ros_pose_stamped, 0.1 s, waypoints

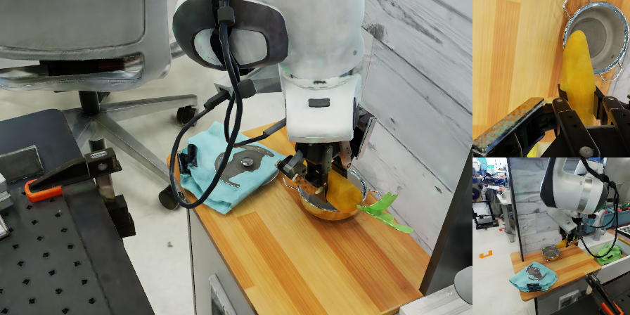R 603 67 98, 20 6 -98, 95 23 20, 24. Camera 266 -406 633, 30 69 -65, 92 -40 0
pose: {position: {x: 0.6031, y: 0.0670, z: 0.0984}, orientation: {x: 0.614, y: 0.783, z: 0.084, w: 0.060}}
gripper: {position: 0.0243}

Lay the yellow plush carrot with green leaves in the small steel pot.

pose: {position: {x: 0.6279, y: 0.1086, z: 0.0831}, orientation: {x: 0.604, y: 0.791, z: 0.074, w: 0.067}}
gripper: {position: 0.0000}
